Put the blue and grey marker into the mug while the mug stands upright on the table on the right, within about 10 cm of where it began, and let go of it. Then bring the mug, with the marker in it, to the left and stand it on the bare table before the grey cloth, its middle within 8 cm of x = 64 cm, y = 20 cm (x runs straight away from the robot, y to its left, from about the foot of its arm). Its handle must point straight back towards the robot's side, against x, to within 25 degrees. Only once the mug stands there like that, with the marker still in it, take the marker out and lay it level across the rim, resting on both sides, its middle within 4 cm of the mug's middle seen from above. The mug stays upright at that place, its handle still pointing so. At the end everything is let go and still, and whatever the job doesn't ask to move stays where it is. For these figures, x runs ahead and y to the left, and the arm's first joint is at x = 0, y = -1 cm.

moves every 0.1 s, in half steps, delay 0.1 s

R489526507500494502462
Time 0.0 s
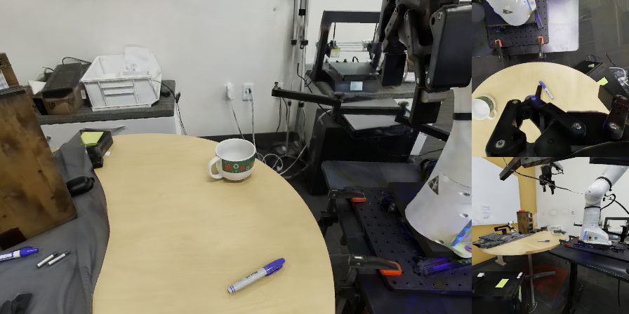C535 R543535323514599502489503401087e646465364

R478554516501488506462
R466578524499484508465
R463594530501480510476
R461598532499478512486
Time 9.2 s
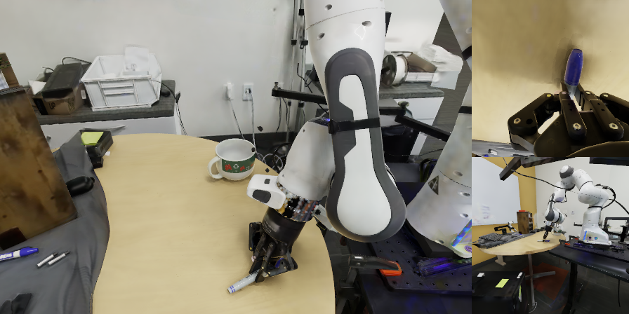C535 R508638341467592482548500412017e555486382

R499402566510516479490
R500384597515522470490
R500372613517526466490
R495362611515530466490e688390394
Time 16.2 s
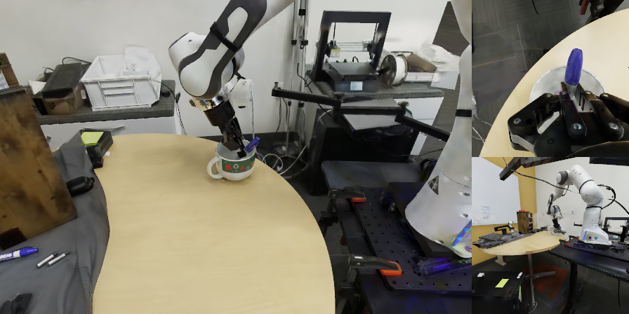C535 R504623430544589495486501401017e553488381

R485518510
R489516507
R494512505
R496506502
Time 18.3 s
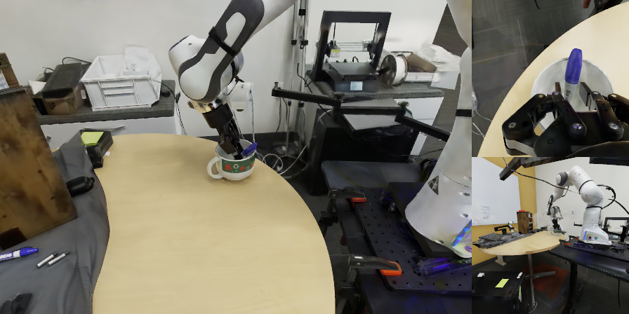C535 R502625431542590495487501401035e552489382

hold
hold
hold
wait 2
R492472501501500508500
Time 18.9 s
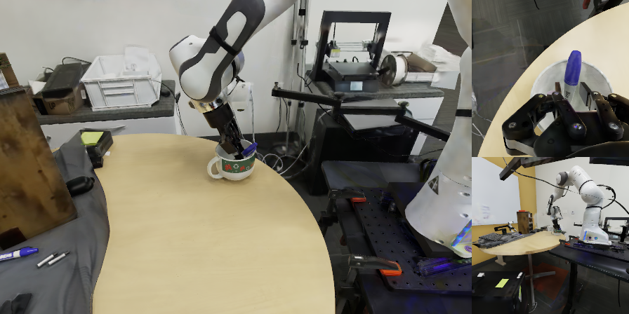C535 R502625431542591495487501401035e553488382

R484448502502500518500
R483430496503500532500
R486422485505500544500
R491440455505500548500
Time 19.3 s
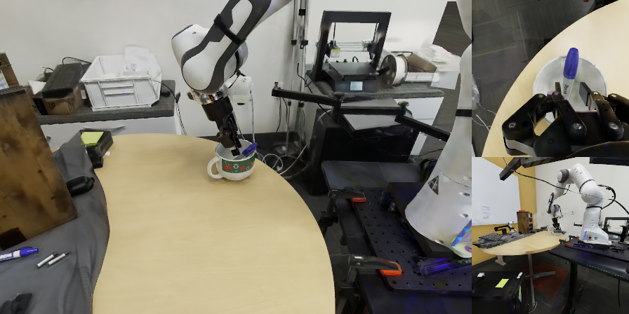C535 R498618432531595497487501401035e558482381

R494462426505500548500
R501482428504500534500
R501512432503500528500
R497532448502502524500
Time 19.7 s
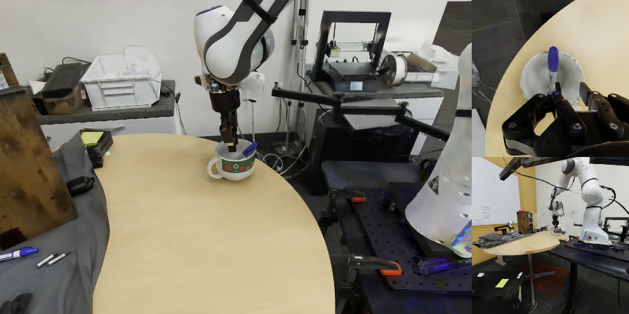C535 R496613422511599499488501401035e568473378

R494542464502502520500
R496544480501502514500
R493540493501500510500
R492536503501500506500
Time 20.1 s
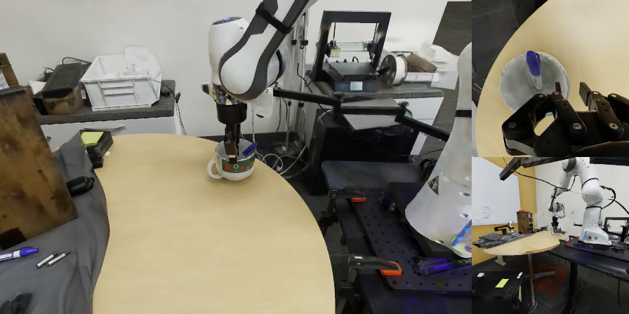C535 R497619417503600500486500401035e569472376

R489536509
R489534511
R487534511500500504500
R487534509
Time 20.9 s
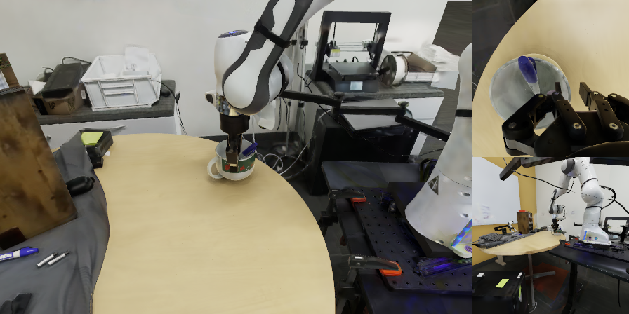C535 R497624417500600500486500401035e567474377

R487514509
R487512509
R487512509
R489510507
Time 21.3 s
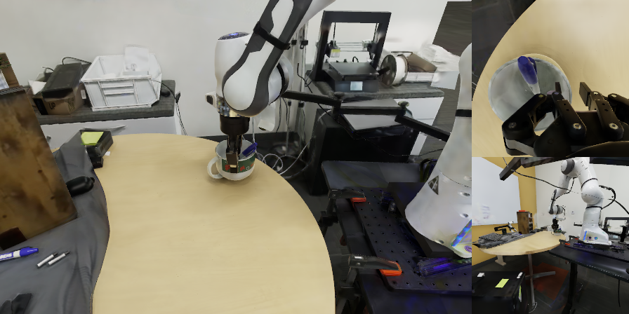C535 R497625417500600500486500401035e566475378

R490506505
R494504503
hold
hold
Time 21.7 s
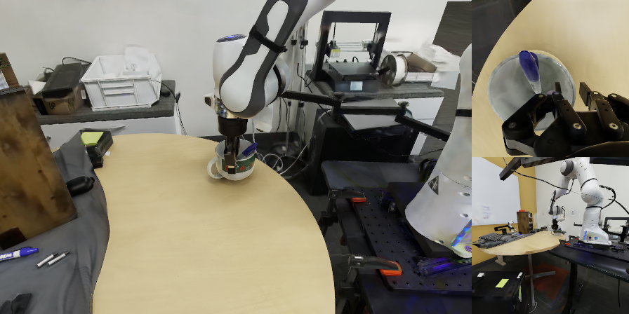C535 R495627418500600500486500401035e564476378

hold
R502496498
R502496498
R502496498
R502496498
R502496498
R502496498
R502496498
R502496498500500500464
R502496498500500500464
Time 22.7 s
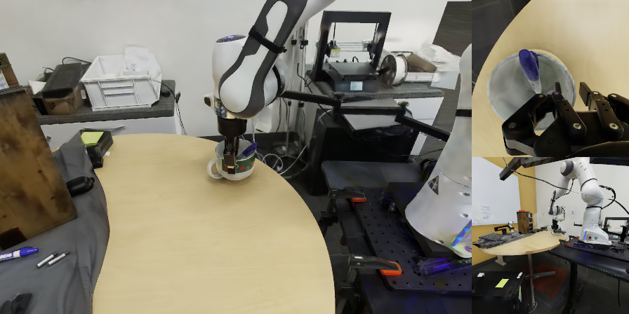C535 R495627418500600500486500401032e564476378

R502496498500500500467
R502498498500500500478
R504498498500500500488
R504500498500500500492
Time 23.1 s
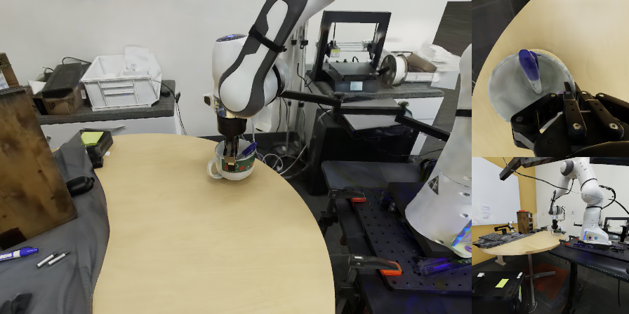C535 R495626418499600500486500401007e564476378

R504500498500500500492
R504500498500500500492
R504500498
R504502500
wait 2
R501474490506492499493
R500446478512486499493
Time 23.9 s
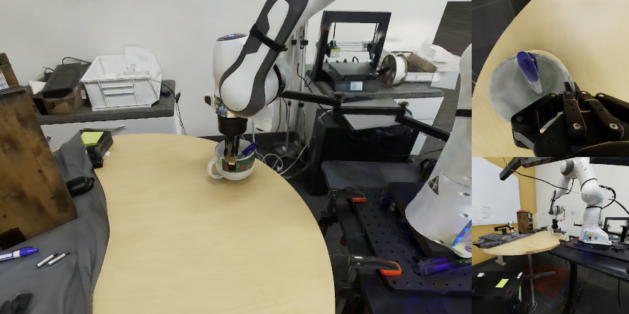C535 R496626418499600500487500401007e566475377

R499438454512470499493
R495436432510460501493
R494446424506454501493
R495458428506448501493
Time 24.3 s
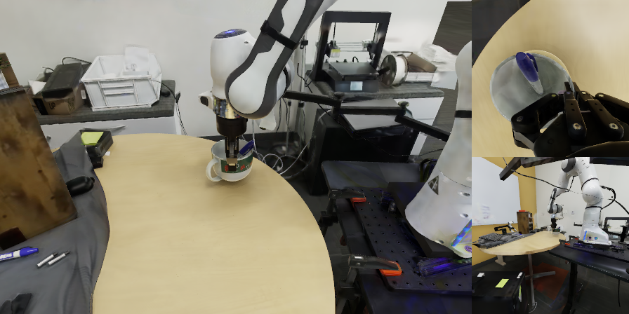C535 R495621408500600505505505400006e569472373

R495470432504446502493
R491476437502444504493
R487478437502442504493
R482478440503442506493
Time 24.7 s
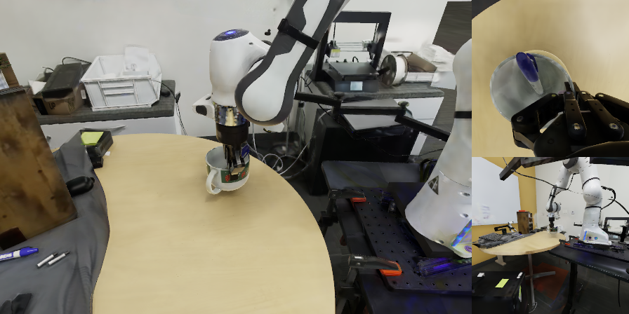C535 R496619396500600504532504405006e572470370

R478478442503442506493
R476478442503442506493
R474478444503442506493
R474478444503442506493
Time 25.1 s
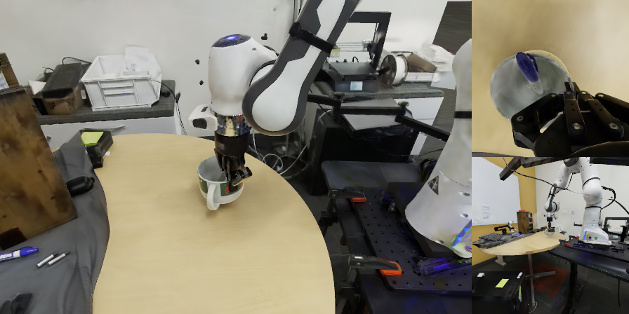C535 R495620385499600503557503418006e573469369

R472478447503442508493
R470478447503442508493
R469478449503442508493
R465478449503442506493
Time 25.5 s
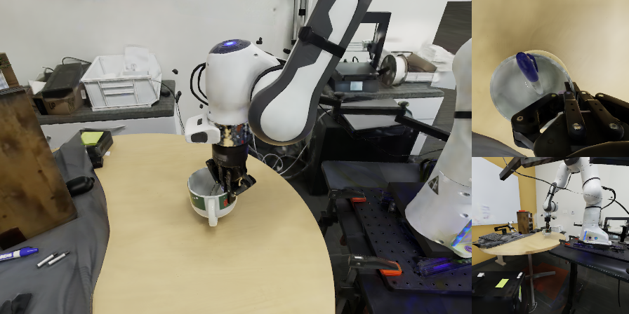C535 R494620375498600502578503438006e573469367

R463478450501442506493
R459478450501440506493
R453478453501442508493
R447478455501442508493
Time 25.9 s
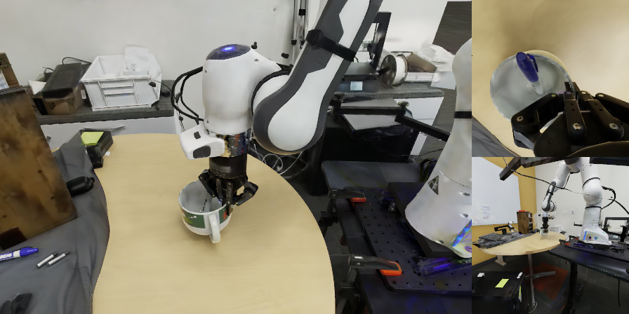C535 R492619365497600500593503463006e573469366

R443480456503442506493
R439484456503442506493
R437488456502442504493
R437492454500442504493
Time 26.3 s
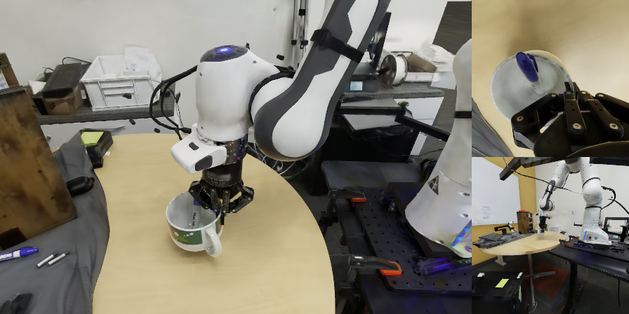C535 R489618357495600499599505492006e572469365

R437492454502442502493
R435492454502444502493
R433492453502444500493
R431492453502444500493
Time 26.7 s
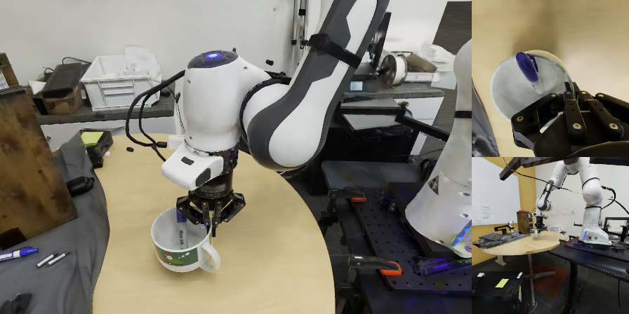C535 R484618348494600497598506520006e569471364

R427492451502442500493
R425492452502442500493
R422494450502444500493
R422496448500444500493
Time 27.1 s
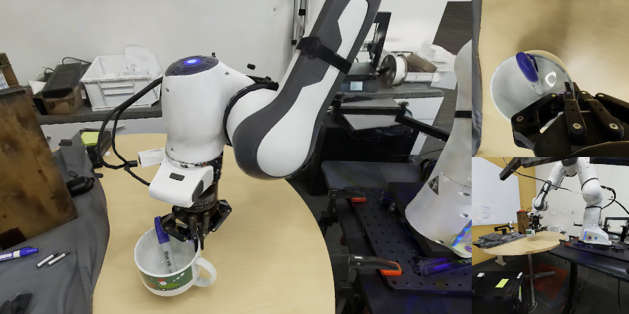C535 R478617339495600496588506548006e565474364

R425508452500448500493
R429516459500456500493
R436522468502464500493
R443520478502472500493
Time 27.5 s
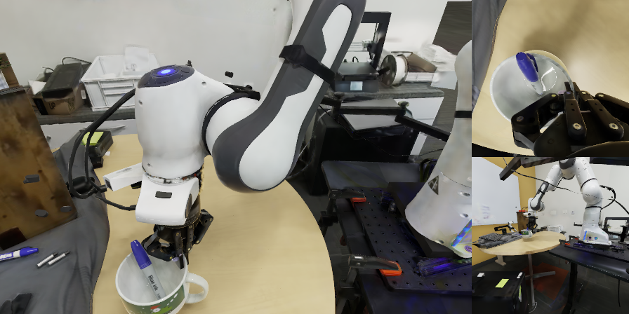C535 R472619332496600495574507567006e560478363

R452520487502482500493
R459518494502488500493
R466514498502492500493
R468512499
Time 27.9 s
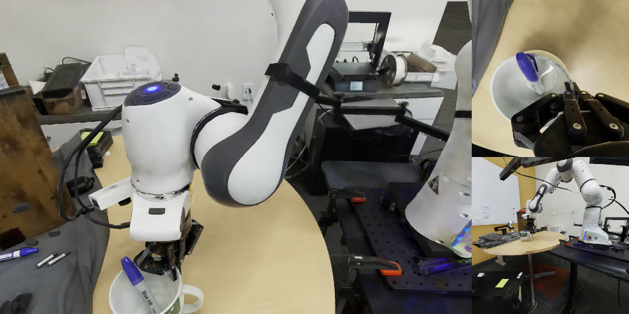C535 R470624330497600494568506573006e556482363

R468512499
R468512499
R468510497502496502493
R468506499
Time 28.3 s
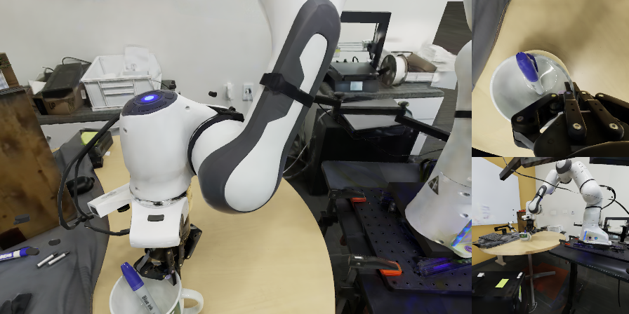C535 R470626329498600494567506574006e554484363

R470500499
R472498499
R472498501
R474498501
R474498501
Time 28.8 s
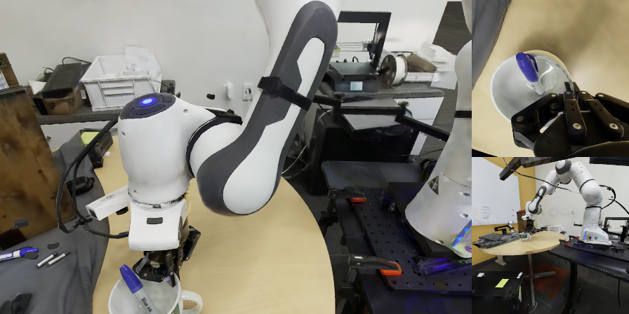C535 R469626329497600494566506575006e553485363

R476498500
R482498502
R492498503
hold
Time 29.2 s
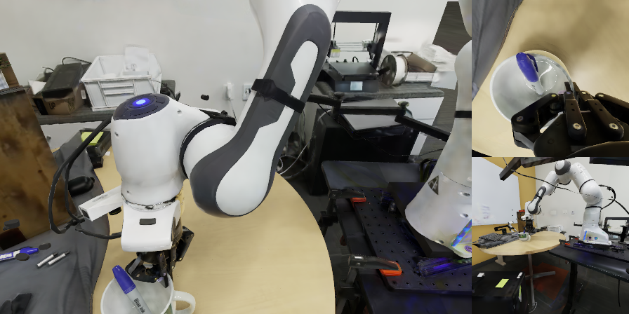C535 R465626329496600495566507575006e552486363

R502498504
R504498502
R504498502
hold
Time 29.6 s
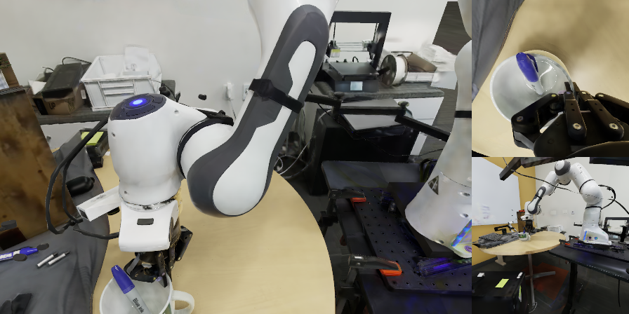C535 R465627329497600495566506575006e552486363

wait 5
R502498502500502500536
R502498502500502500536
R502498502500500500534
R506504501500500500525
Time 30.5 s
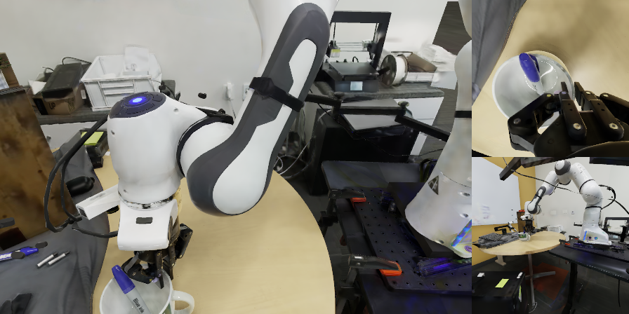C535 R465625329496600495566507575027e552486363

R508508501500500498516
R510510503500500498506
R508510501
R504506502
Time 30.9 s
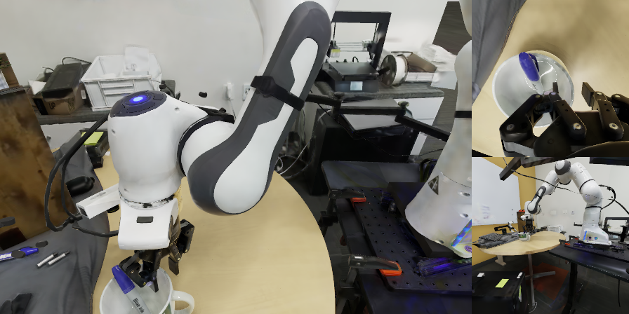C535 R466626329497600495566506575042e553485363

R500504500
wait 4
R496474498505500508500
R496446498509500513500
R493420493516500520500
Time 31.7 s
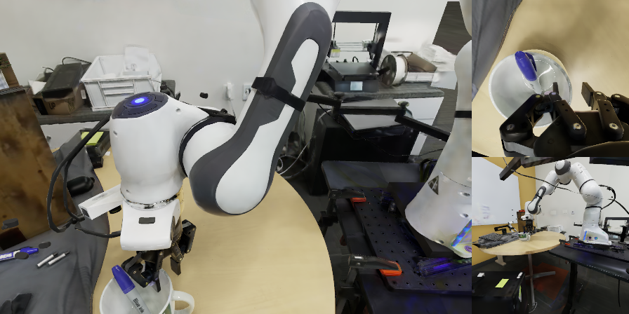C535 R466625330496600497566505575042e554484362

R494400484523500526500
R493418467527500529500
R491442453527500527500
R491468449525500524500
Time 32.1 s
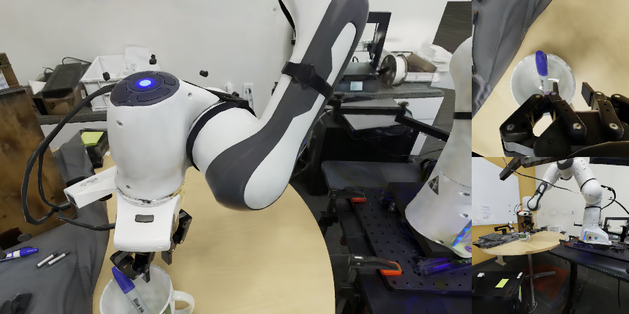C535 R463613326483598510566504575042e560479356

R492488465516502514500
R489496475513502513500
R482496482511502511500
R478496482513502511500
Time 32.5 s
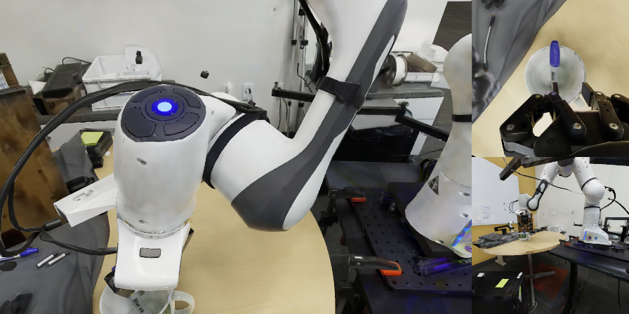C535 R463611320476596517566503575042e562478349

R480496480511502509500
R482500480511502507500
R482502480511502507500
R480504482511502507500
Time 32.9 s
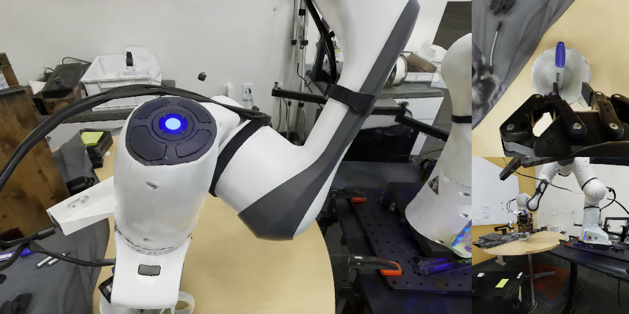C535 R462610317472594521566503575042e563479346

R480504482513502507500
R482506486510500503500
R485506492506500501500
R487506495
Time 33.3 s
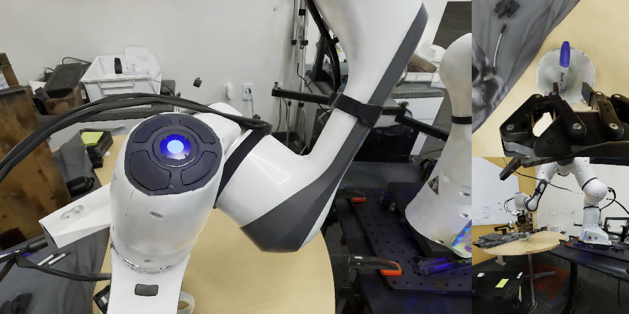C535 R461610315470592524566502575042e563480344

R488506501
R490506501
R490506499
R492506499
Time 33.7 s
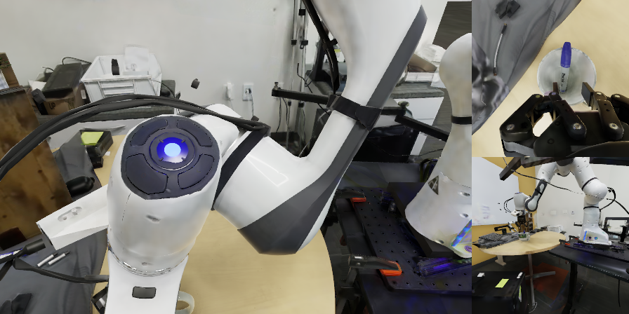C535 R460610315470592525566501575042e562480344

R494504499
R496502498
hold
hold
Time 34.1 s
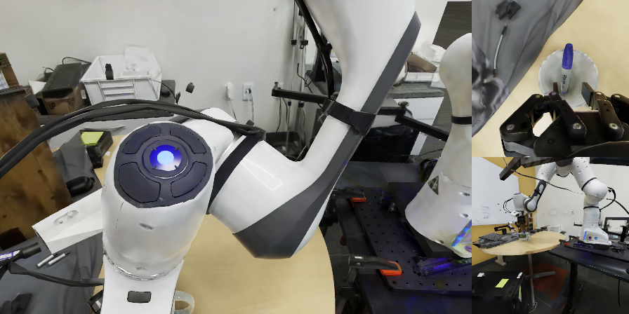C535 R459611315470592526566501575042e561481343

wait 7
R495518509
R486538518
R478554524500498500500
R473562527
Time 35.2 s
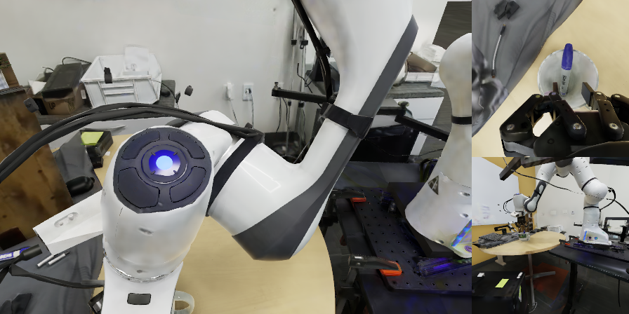C535 R459614317471592527566499575042e560482343

R470556519
R469550511494496503500
R472542505494496505500
R474536503494498505500
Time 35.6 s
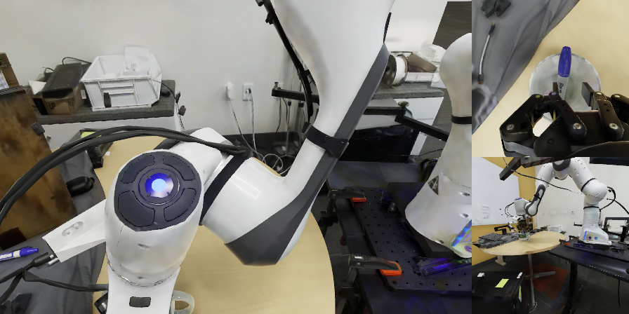C535 R457621320471592528566498575042e556486342

R478528498494498505500
R480526498494498503500
R480524498494496503500
R480524500494496503500
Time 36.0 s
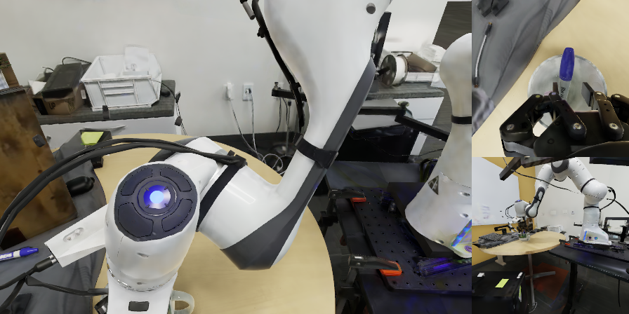C535 R456624321471591528566498575042e554489342

R480526500494496503500
R482526500494498503500
R484520500494498505500
R484516498494498505500
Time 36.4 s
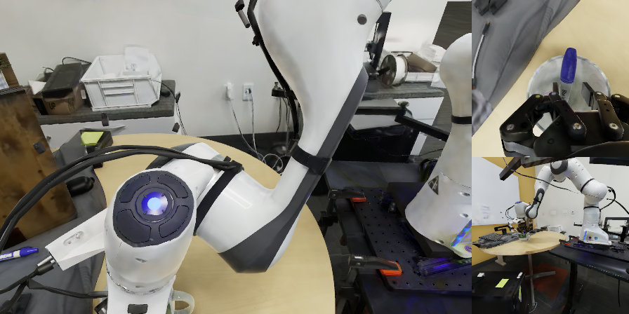C535 R455626322471591528566498575042e553490342

R485510495494496505500
R487508495494496503500
R487506493494496503500
R489506495494498503500
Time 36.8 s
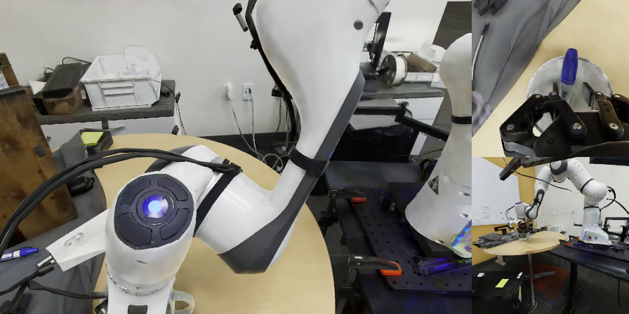C535 R454627322470591528566498575042e553491342

R492506497494498503500
R494506499
R496504500
hold
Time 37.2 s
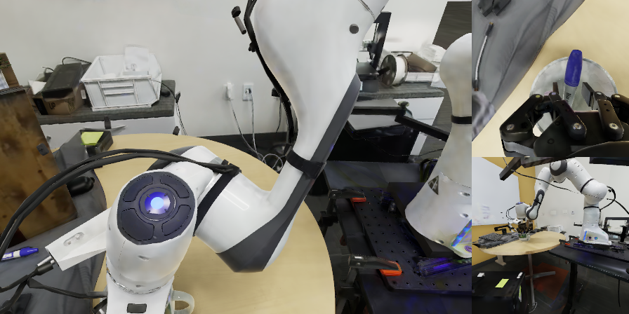C535 R453628321469592526566501576042e552491342

hold
hold
hold
hold
R502500500500498498460
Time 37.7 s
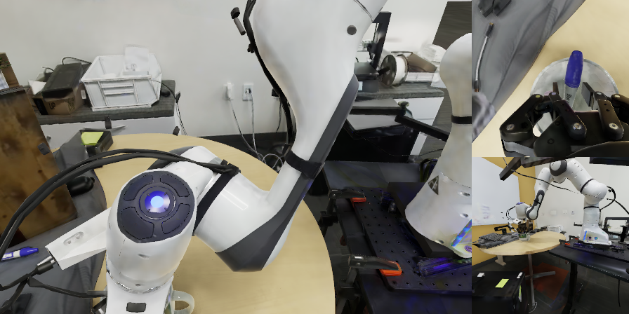C535 R453628321469592525566501575042e552491342

R502500500500498498460
R502500500500498498460
R502500500500498498471
R502500498500500500481
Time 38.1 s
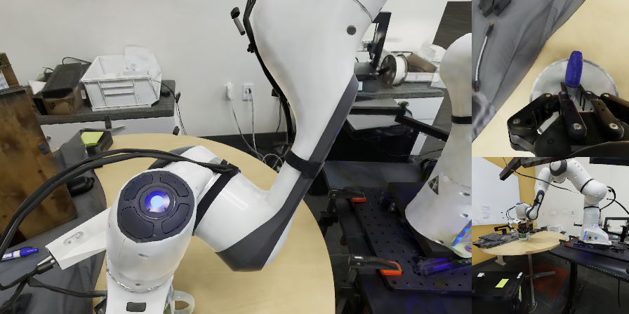C535 R453628322469592525565501576018e552491342

R502500498500500500481
R502500498500500500481
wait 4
R498470504495500494490
R495440509491500489490
R493424511482500478490
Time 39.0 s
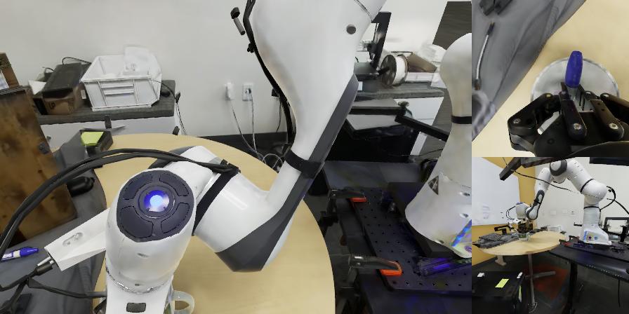C535 R452627320470593523565502576018e552490344

R498414516477502468490
R503428514472502461490
R511446509469500457490
R514464501469500455490
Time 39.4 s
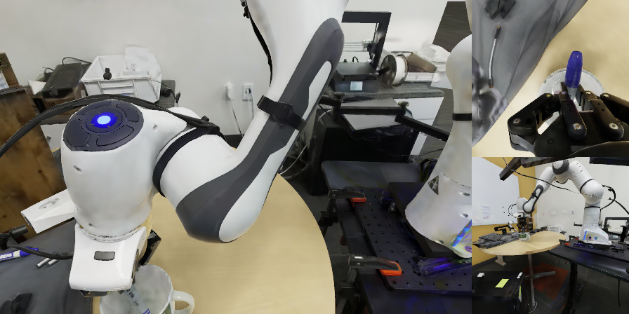C535 R451615323485598510566503575018e552488354

R516474496467498455490
R521486492465498453490
R525496489465498453490
R527506491470500461490
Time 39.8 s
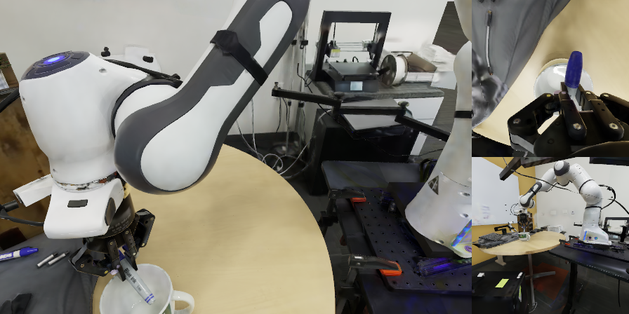C535 R454611324506600494566501575018e550489362

R525510489477500470490
R525510489481500476490
R527508487484498478490
R527504489484498480490
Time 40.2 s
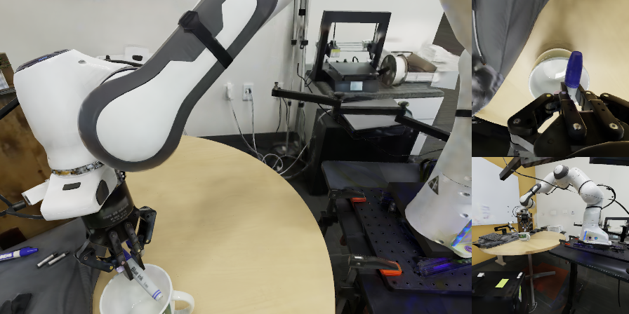C535 R456612324517597484566501575018e547493367

R525502491486498479490
R519500494490500485490
R515500492493500489490
R511500493495500490490
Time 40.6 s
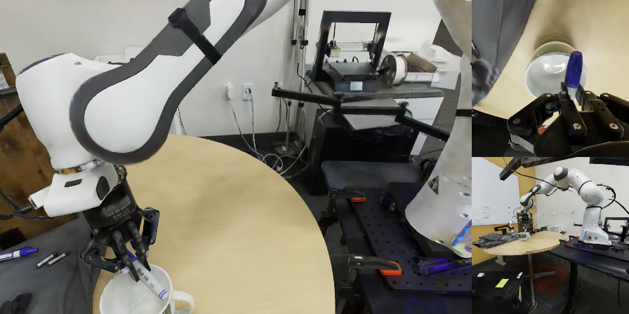C535 R458613324522595479566501575018e546494369

R511498491495500492490
R511498493497500492490
R512498495497498492490
R508498495497498494490
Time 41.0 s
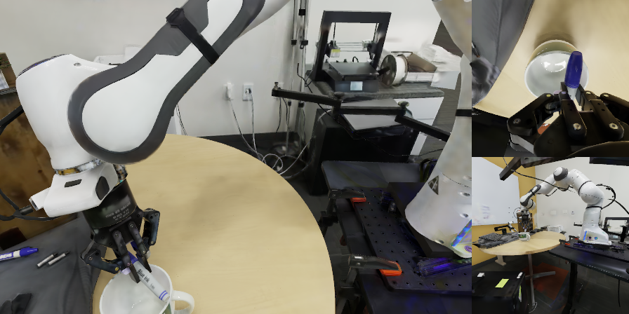C535 R459613323524595479566500575018e546495369

R504500498
hold
hold
hold
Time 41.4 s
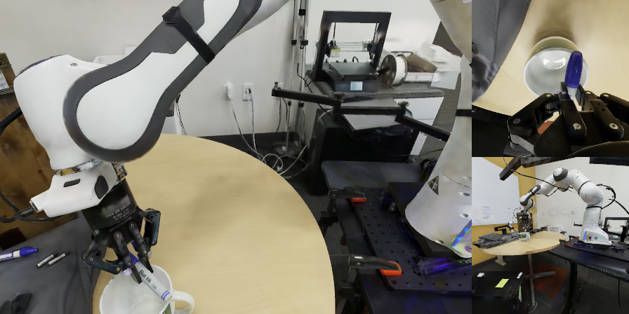C535 R460613323526594478565500576018e545495369

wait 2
R502506500
R502514500
R502520500
R500524500
R498524500
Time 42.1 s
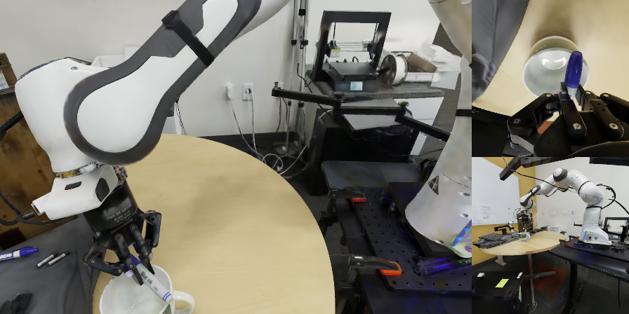C535 R460614323527594477565500576018e545496369

R496524500
R492520501
R490516501
R488512501503502506490
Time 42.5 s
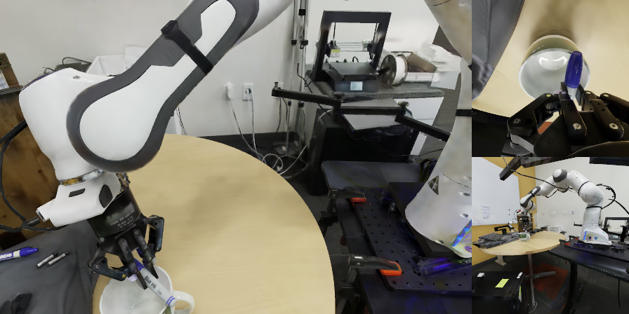C535 R461617322528593477565499576018e544497369

R488508501503502506490
R488508503503502506490
R488506503503502506490
R488508503503502506490
R490508503503500506490
R494506503
